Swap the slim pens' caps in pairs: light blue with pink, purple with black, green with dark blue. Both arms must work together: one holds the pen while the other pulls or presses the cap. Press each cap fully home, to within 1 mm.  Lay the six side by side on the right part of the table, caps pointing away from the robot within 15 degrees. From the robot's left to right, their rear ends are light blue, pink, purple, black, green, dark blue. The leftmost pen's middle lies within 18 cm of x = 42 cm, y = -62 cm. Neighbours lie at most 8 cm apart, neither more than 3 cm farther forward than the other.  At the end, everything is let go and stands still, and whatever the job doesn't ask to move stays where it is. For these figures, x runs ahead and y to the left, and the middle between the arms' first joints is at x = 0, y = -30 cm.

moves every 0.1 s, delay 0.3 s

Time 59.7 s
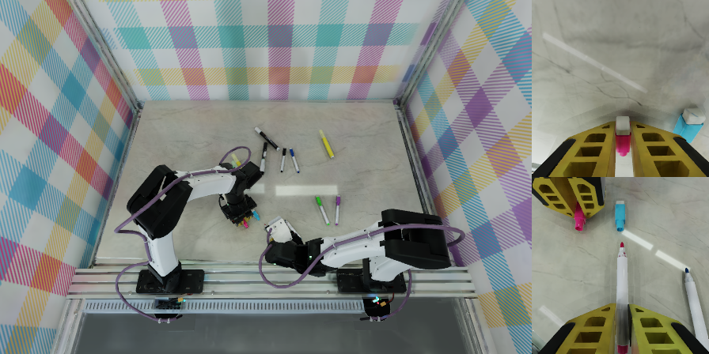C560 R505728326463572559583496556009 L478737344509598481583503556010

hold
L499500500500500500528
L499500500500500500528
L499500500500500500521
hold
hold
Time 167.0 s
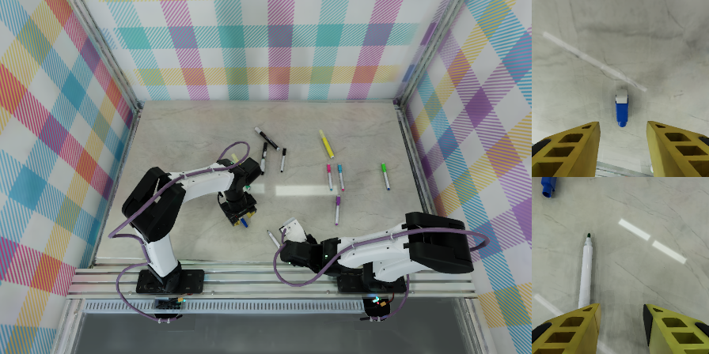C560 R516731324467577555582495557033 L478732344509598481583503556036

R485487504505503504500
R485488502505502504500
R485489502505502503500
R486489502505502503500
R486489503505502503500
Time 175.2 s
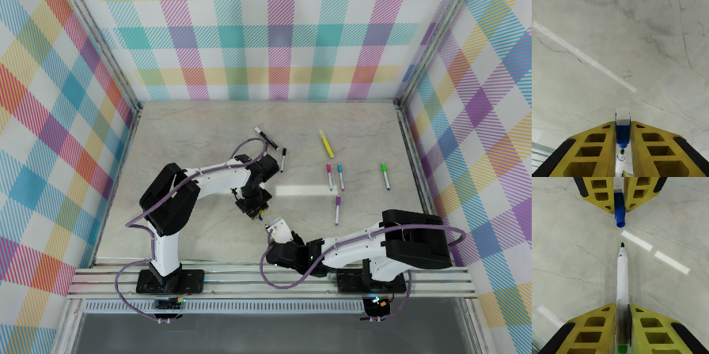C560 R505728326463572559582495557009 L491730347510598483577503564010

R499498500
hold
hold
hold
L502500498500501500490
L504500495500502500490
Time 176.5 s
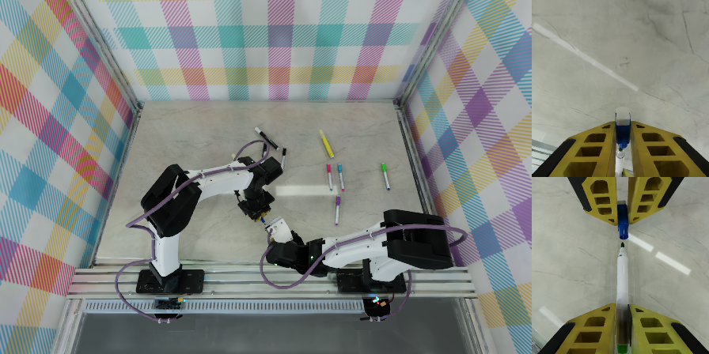C560 R505728326463571559582496557009 L493730345510598482579503561010

L502500496
L501500498
hold
hold
L501500498500502500490
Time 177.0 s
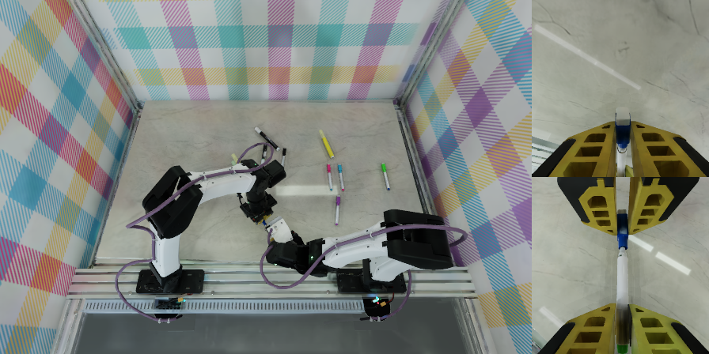C560 R505728326463571559582496557009 L494730343509598482581503559010

L502500497500503499490
R500499501502500501492 L505500493499503498490
R499498503 L508500489497503497490
R498497504503500502492 L509500488496502497490
R497496505504500502492 L510500485495502496490
R497496505505500503492 L511499483494502495490
R496495506505501504492 L513500481493501495490
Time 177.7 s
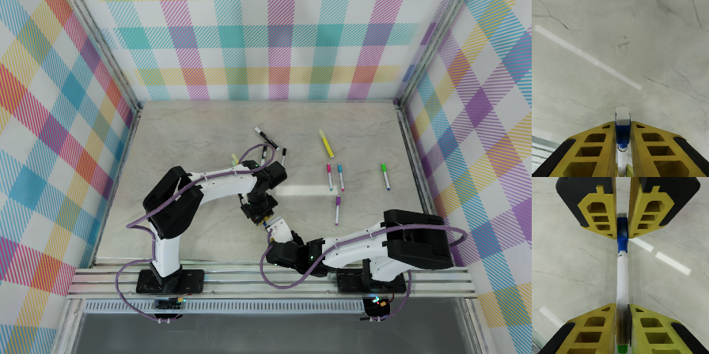C560 R505728326463571559582496557009 L495730342509598482582503558010

R496494507506501504492 L514499479493501494490
R495493508506501505492 L516499477492501493490
R495492508506501505492 L516499476491502493490
R495493508506502506492 L516499476491502492490
R494492508506502506492 L516499477491502492490
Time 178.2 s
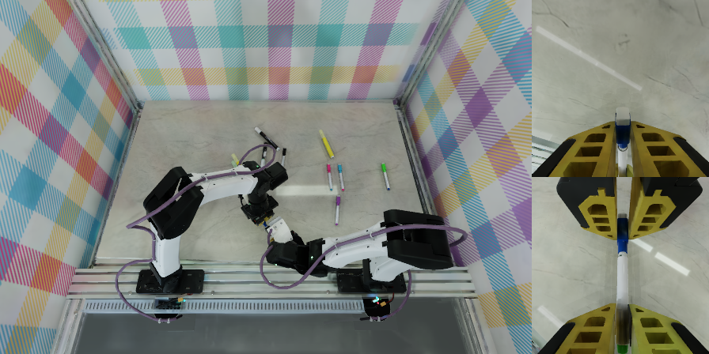C560 R505728326463571559582495558009 L495730341508598483581504558010

R494492508506502506492 L516499477491503492490
R494492508506502506492 L516499477491503492490
R494492508505502506492 L516499477491503492490
R494492508505502506492 L516499477491503492490
R494492508505503506492 L516499477491503492490
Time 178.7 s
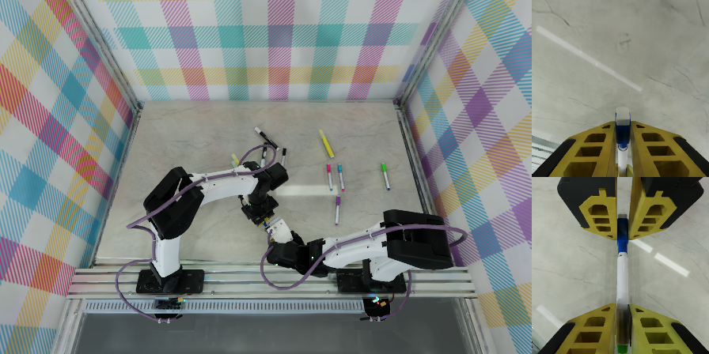C560 R505728326462571559581494558009 L495730341507598483581504558010

R494492508505503506492 L516499477491503492490
R494492508505503506492 L516499478491502492490
R494492508505502506492 L514499480492502493490
R494492508505502506492 L514499480491502492490
R497496504502503503492 L506499493496502495490
R500499499499503501492 L498499505500502498490
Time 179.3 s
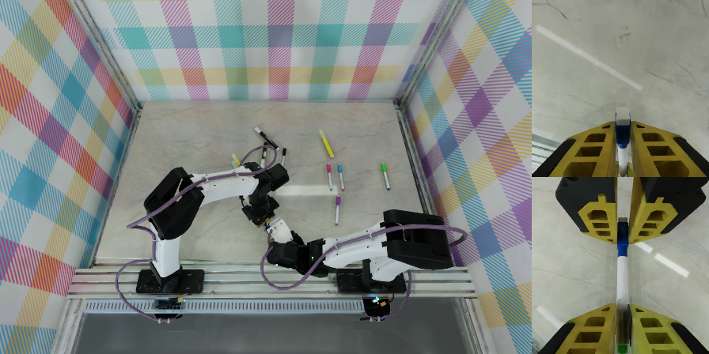C560 R505728326462571559581494558009 L496730340508598482581504558010

R500499499499502501492 L498499504500502498528
L499499504500502498528
L499499502500502498522
L499499502
L499499502
R502500501 L499499502
R502501501 L497492506
R502501501 L495485509
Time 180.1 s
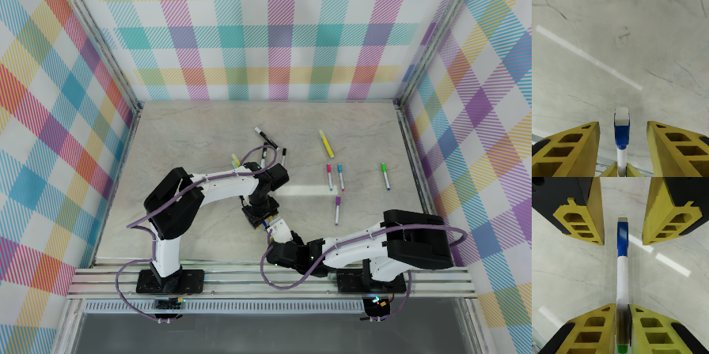C560 R505728326462571559582496557009 L496730341508598482582504557037

R505501496 L492479515
R508501491 L489474518
R510500488 L486472519
R513501487 L484472517
R523499498501504498492 L488478508
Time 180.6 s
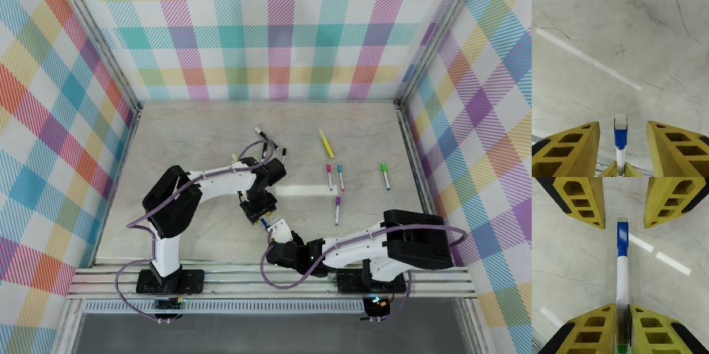C560 R505727325462571559582497557009 L494728345509598483582503557037

R532496508501505497492 L492485501
R541492517501507496492 L495490495
R546490522501508494492 L498491496
R549492523501507492492 L499491497
R540501515501503490492 L500491497
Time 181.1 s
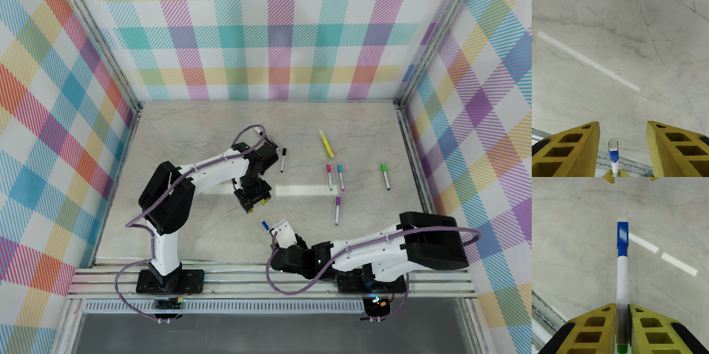C560 R507722323459570559583501556009 L490722351509598483582503557037

R541508513500502489492 L501491498
R543512513498502489492 L501492499
R548511517498503490492 L501493500
R535511510498500492492 L501495500
R532516508497499492492
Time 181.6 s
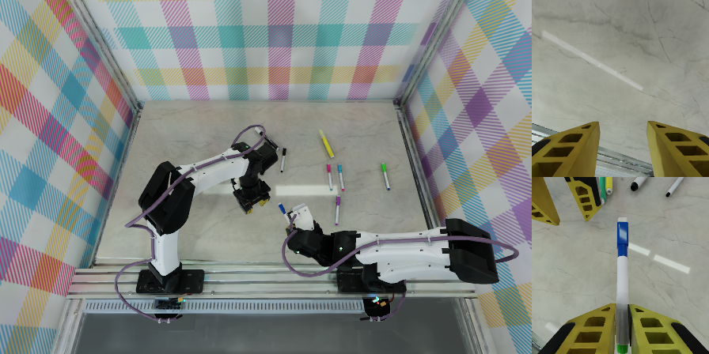C560 R520714332465567565589502545009 L489722350508598481583504556037

R534520510496499492492
R541519516496501493492
R530516509497499494492
R525516507497497494492
R526517509496497494492
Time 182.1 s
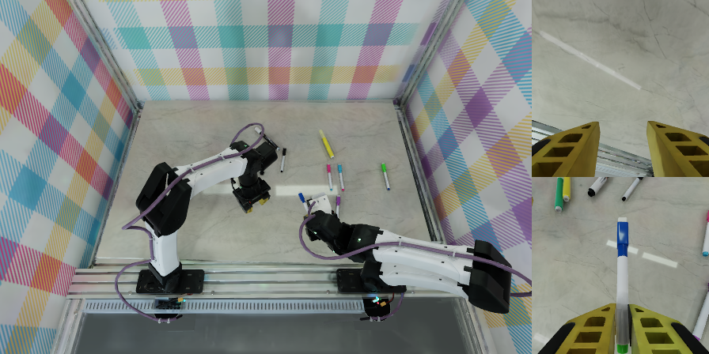C560 R535713341474568569594500535009 L489720350509598482583503556037

R535516515496500495492
R524514510497497497492
R519513509497495498492
R520513511498495499492
R527510518499498499492
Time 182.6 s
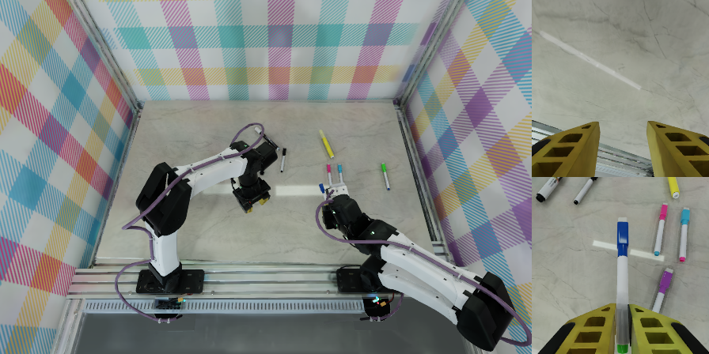C560 R550714349485570570597498523009 L489720350509598482583503556037

R516509514500495500492
R513506517501494501492
R515506520502495501492
R524504525502498501492
R515500522504496501492
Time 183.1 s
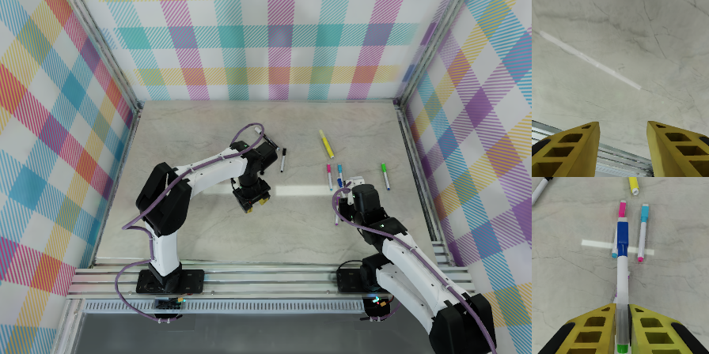C560 R563716354492572569599496516009 L489720350509598482583503556037

R514495526506495501492
R517491531508496501492
R527487537509499501492
R518487532509497501492
R518488532509496500492
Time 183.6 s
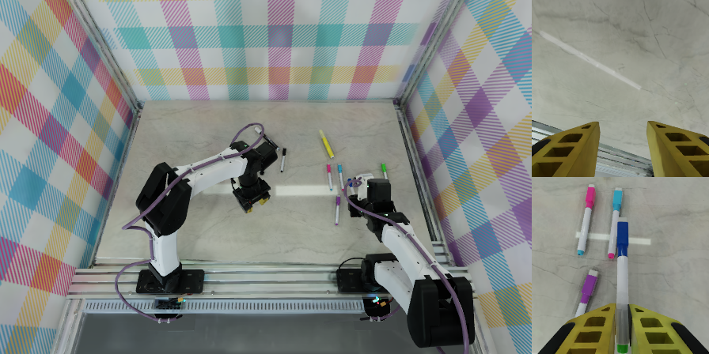C560 R574722358496577564600497509009 L489720350509598482583503556037

R521490532508497500492
R530492535507499500492
R521491530508498500492
R520496530508497500492
R520503529508497500492
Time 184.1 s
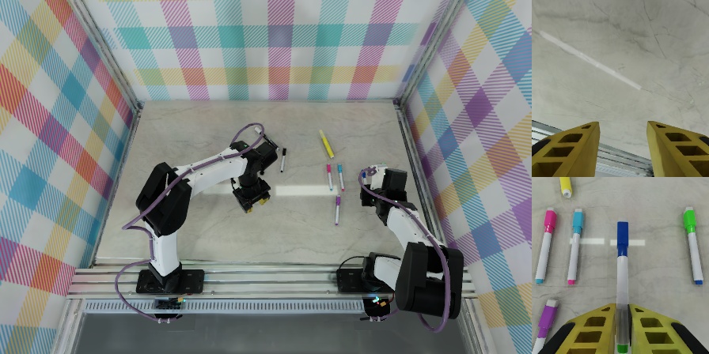C560 R586721367501576565600498501009 L489720350509598482583503556037

R519505526507497500492
R514509523507496499492
R508509521508494499492
R506512519508494499492
R505509517508494499492
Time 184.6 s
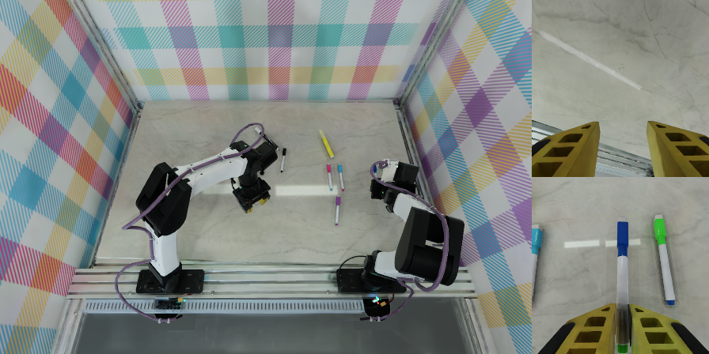C560 R596725373504576564600498495009 L489720350509598482583503556037

R502507514508494499492
R500507511507494499492
R499508508506495499492
R499510506505495500492
R498512503504495500492
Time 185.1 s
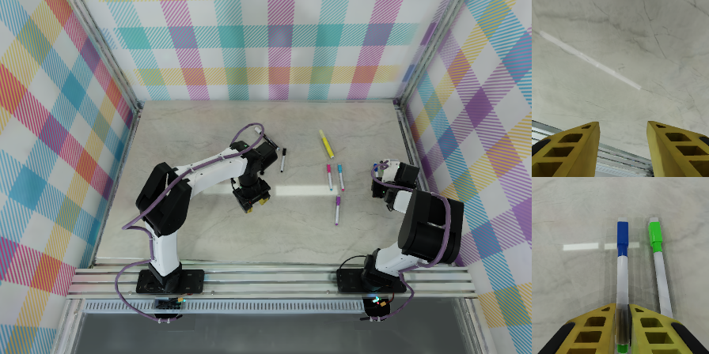C560 R599730377504575566600498496009 L489720350509598482583503556037

R497514501503495500492
R495514500503495501492
R495511499503495501492
R495508499503495501492
R495506499502495501492
